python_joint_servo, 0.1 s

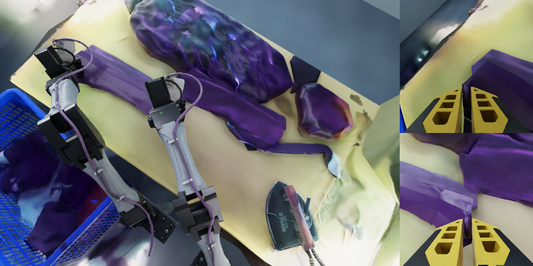R joints 56 140 127 -50 11 29, 351 308 98, 42 28 -87, 44 -90 -8, 8. L joints 67 136 103 -5 7 27, 266 737 77, 42 67 -61, 67 -68 -29, 8. Camera 150 46 888, 21 15 -96, 59 -81 0
right.servo_j([0.983, 2.435, 2.224, -0.872, 0.192, 0.499])
right.gripper.move(0.008)
left.servo_j([1.167, 2.382, 1.802, -0.086, 0.124, 0.472])
left.gripper.move(0.008)

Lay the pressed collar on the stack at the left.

right.servo_j([0.995, 2.491, 2.258, -0.769, 0.220, 0.538])
right.gripper.move(0.000)
left.servo_j([1.181, 2.470, 1.931, -0.033, 0.199, 0.494])
left.gripper.move(0.000)
